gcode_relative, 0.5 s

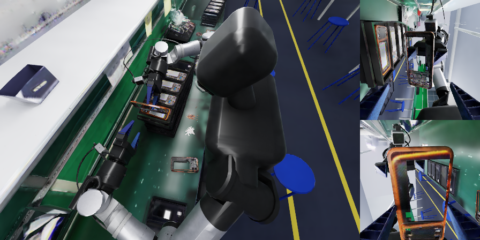R 355 -71 359, 2 96 -27, 0 -27 -96, 78. L 374 63 364, 1 -100 -4, 0 -4 100, 96. Camera 127 285 884, 12 -50 -86, -97 -23 0

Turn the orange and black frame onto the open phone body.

T1 G91 G1 X1.4 Y-51.8 Z-20.5 A-20.3 B1.2 C-1.6 S37.7
T2 G91 G1 X-14.8 Y21.3 Z-50.1 A18.9 B3.6 C2.9 S97.1
